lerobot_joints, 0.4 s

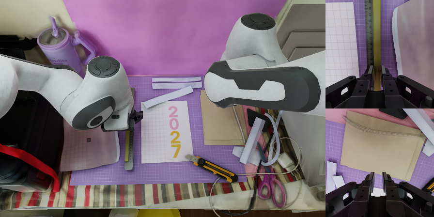R joints -4 13 16 -129 -6 141 46, 530 -188 127, 0 0 -100, -96 -26 0, 16. L joints 26 22 -43 -138 32 152 89, 464 131 57, 2 -2 -100, -6 100 -2, 12. Camera 154 2 757, 47 0 -88, 2 -100 1
{"right_j1.pos": -4.3, "right_j2.pos": 13.1, "right_j3.pos": 16.4, "right_j4.pos": -128.7, "right_j5.pos": -5.8, "right_j6.pos": 141.3, "right_j7.pos": 46.2, "right_grip.pos": 19, "left_j1.pos": 26.2, "left_j2.pos": 21.9, "left_j3.pos": -43.0, "left_j4.pos": -137.8, "left_j5.pos": 31.6, "left_j6.pos": 152.1, "left_j7.pos": 88.6, "left_grip.pos": 15}

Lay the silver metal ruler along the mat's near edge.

{"right_j1.pos": -4.3, "right_j2.pos": 13.1, "right_j3.pos": 16.4, "right_j4.pos": -128.7, "right_j5.pos": -5.8, "right_j6.pos": 141.3, "right_j7.pos": 46.2, "right_grip.pos": 19, "left_j1.pos": 28.3, "left_j2.pos": 19.5, "left_j3.pos": -45.4, "left_j4.pos": -139.1, "left_j5.pos": 28.7, "left_j6.pos": 149.9, "left_j7.pos": 92.0, "left_grip.pos": 0}
